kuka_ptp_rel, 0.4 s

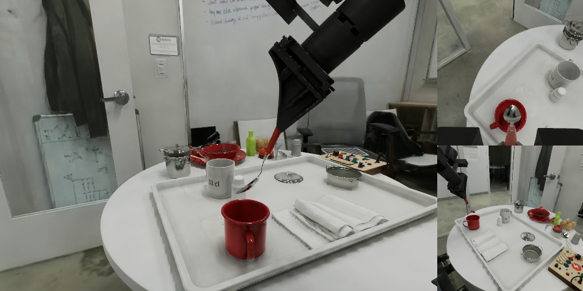R joints 35 82 75 -36 0 -1, 316 215 254, 61 41 -68, 58 -82 3, 14. Camera 51 482 316, 85 -46 -25, -49 -87 -3

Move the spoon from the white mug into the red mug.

PTP_REL {A1 -0.15, A2 0.02, A3 -6.32, A4 6.38, A5 -0.12, A6 -0.11}
GRIP(0.0)
